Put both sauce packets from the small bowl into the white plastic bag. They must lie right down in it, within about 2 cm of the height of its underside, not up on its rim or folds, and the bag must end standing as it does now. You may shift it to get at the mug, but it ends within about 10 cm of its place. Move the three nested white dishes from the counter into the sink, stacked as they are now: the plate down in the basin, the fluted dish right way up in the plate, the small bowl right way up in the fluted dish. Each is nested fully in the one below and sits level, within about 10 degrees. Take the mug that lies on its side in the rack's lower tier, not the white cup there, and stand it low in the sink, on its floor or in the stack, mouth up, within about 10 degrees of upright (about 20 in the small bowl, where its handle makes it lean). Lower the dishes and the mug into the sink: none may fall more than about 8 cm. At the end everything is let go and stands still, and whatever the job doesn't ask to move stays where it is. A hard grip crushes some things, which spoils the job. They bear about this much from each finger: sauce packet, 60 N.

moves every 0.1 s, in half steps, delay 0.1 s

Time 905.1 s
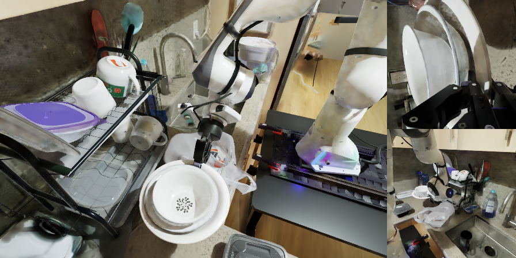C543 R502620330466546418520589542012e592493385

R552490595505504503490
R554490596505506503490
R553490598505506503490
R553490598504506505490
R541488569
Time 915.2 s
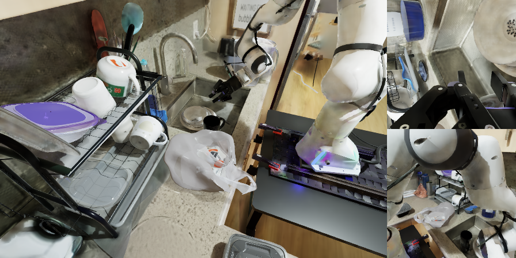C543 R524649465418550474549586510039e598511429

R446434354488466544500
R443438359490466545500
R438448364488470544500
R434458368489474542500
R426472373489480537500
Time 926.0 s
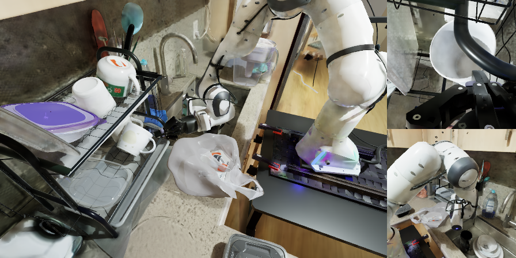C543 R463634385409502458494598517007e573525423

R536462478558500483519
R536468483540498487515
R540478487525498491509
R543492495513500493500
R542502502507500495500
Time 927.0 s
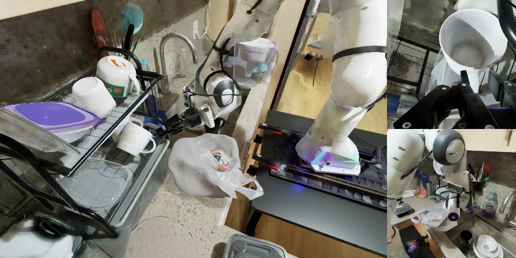C543 R467630382410521461502589545032e577510411

R504494500
R498496499
R496498498
R495500497
R495500497
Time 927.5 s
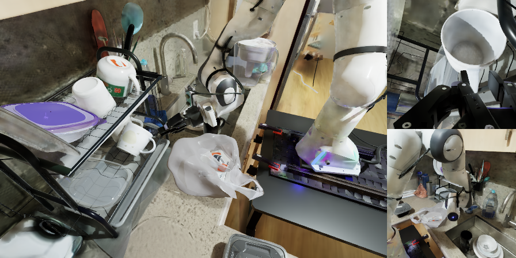C543 R468629382410522461502589546032e578508410

R495500497
R495500497
R495500497
R495500497
R496500500
R496502500
R496502500
R497504501
R497504501
R497504501
R497502501
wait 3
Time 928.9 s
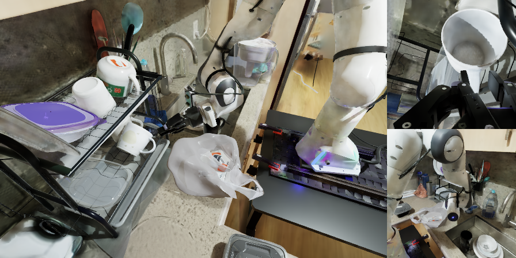C543 R468629382410521461502589545032e578509410

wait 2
R489508490498504499500
R479516480497508501500
R469520468497506501500
R462522460
R461522462
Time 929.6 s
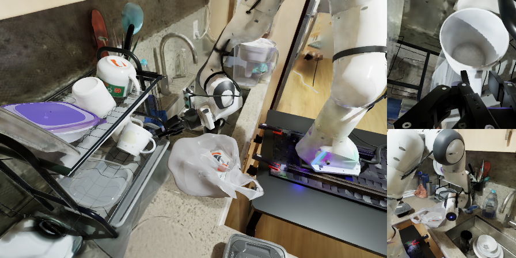C543 R465630380409520463503591542032e576510410

R461520466
R469520473507500499500
R475522475507500499500
R482522482508500497491
R486524484508500497491
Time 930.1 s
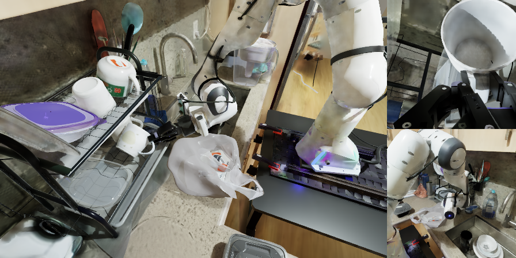C543 R459632374409518463502591541031e571515410

R487520491508500497492
R487516495508500497500
R487512500508500497500
R488510501508500497500
R487510502508500497500
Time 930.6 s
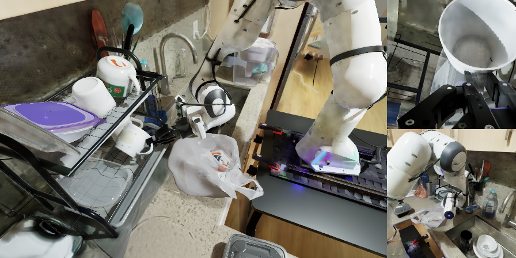C543 R457633373409518464502591541022e569516410

R487508504508500497500
R487508504508500497500
R488506505507500499500
R488506505507500499500
R488506505507500499500
R488506505507500499478
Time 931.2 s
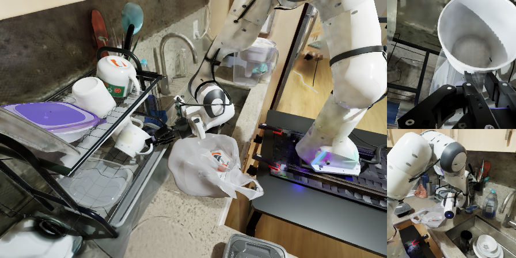C543 R457634372409519463502591541022e569517410

R488506505507500499478
R488504505507500499481
R489504508507500499484
R489504508507500499484
R489502508507500499484
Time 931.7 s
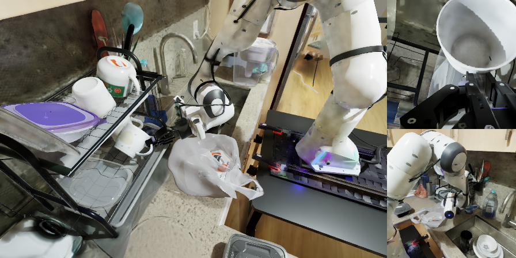C543 R457634372409519463503591542017e569516410

R489502508507500499490
R489502508507500499490
R489502508507500499490
R489502508
R489502508
R489502508
R489502508
R489502508
R489502508
R489502508
R489502508
R491502509
R495482509
R500462509
R507440508
R517420507
R541408499
R568406491
R568426491
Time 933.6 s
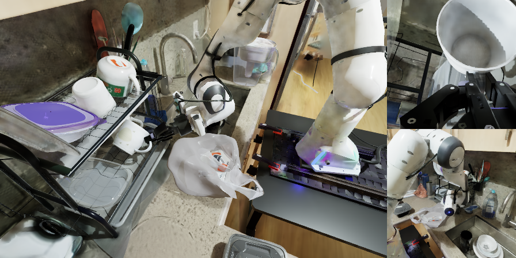C543 R457628372409521464503590543017e572512408

R584430486501500498490
R592430483499498497490
R587432485
R593426486500498496490
R597422488501498494490
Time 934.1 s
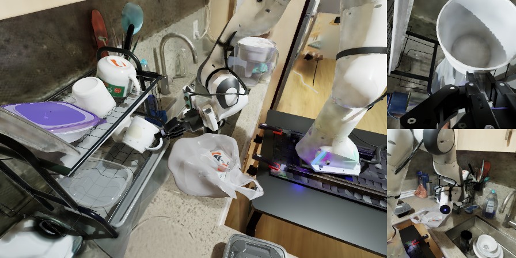C543 R469622369410524463507590543017e582502400

R601420488501496494490
R607424502503496490490
R614432515504494488490
R616440525505494487490
R610452544506494485490
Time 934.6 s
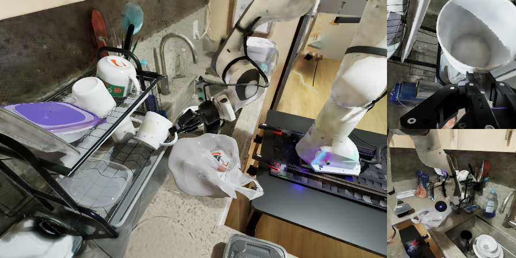C543 R483614368413530461512590541017e595492386

R604464559506494485490
R599472570506494485490
R592478578503496486490
R588482578502496488490
R584482573501496489490
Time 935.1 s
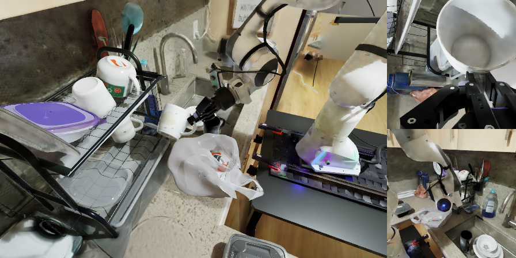C543 R498612379418540459521587544017e608487374

R563480549499496493490
R562480546499496493490
R564480547499494493490
R572482556498494490490
R559480542498496495490
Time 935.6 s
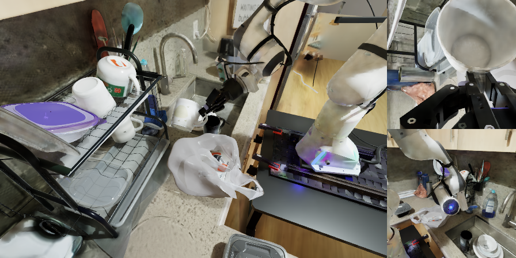C543 R508613391422547458527585545017e612487372

R560480545498496495490
R564482545497494492490
R573482554497494489490
R556480540497496492490
R554480544499496493490
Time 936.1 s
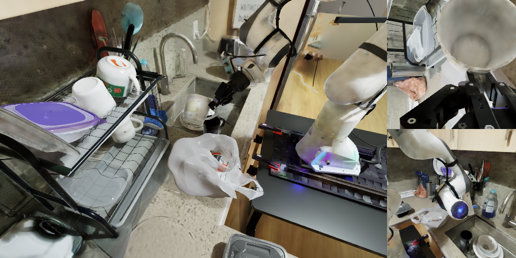C543 R519614403427553457533583546017e614486373

R554480548500494491490
R560480558498492490490
R544478546498494495490
R544480550499494493490
R545486553498492490490
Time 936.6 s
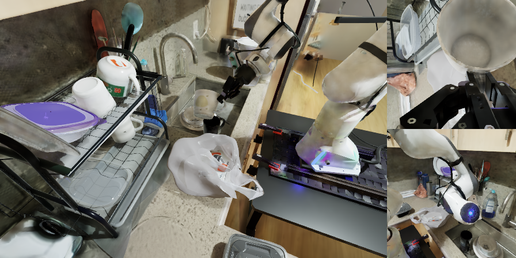C543 R528614414431559457537579549017e615486375

R550490564499490488490
R538490549497492492490
R535492554497492492490
R537496558498490490490
R543498570499488488490
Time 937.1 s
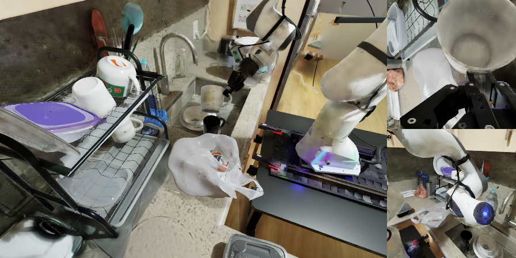C543 R535615425437565457541574553017e615486379

R531494552497490492490
R532496555498490490490
R535498559499488488490
R542500571500486487490
R533496553498490490490
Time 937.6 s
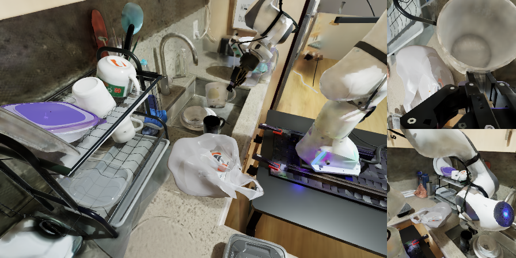C543 R541617437445572457544568558017e614487386

R533498558498490490490
R536500560499488488490
R542500571500486487490
R533496553498490490490
R533498558500488491490
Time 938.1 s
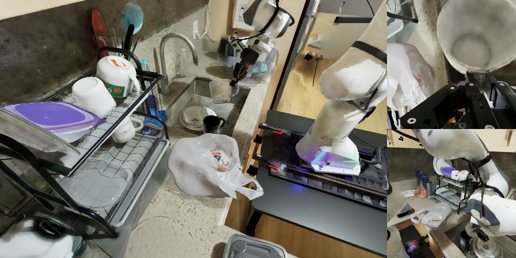C543 R547619451453578458545562564017e613489394

R536500562502486488490
R540502571503484486490
R536506582506484485490
R531512586507482483490
R527516586507482483490
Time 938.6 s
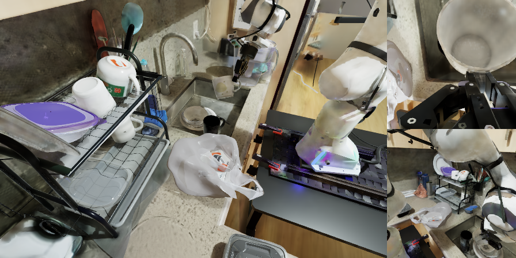C543 R552621465462584461545554571017e612491403

R520522587510480485490
R513526591513480484490
R509528591515480485490
R500530590517478484490
R494532589517476484490
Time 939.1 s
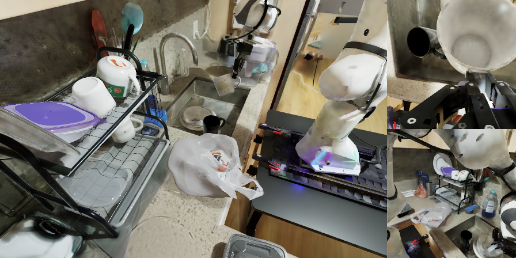C543 R555626481474590465540543581017e609497413

R491532586517476484490
R483536584519480485490
R478540585521484486490
R479538579520486488490
R471540573520490488490
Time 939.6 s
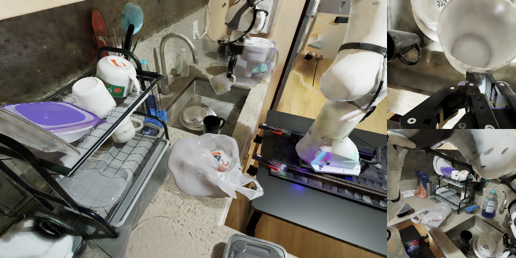C543 R550633497484596475532529590017e603503422

R464542569520496488490
R461538561520498488490
R454540557519502490490
R452538552519506490490
R456534549518506491490
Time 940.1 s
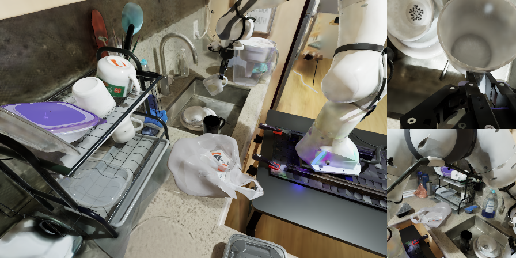C543 R541642508488599488532515594017e597511428

R473522538514504491490
R480518535511504492490
R485514533511504492490
R486512531510504494490
R488510528510504494490
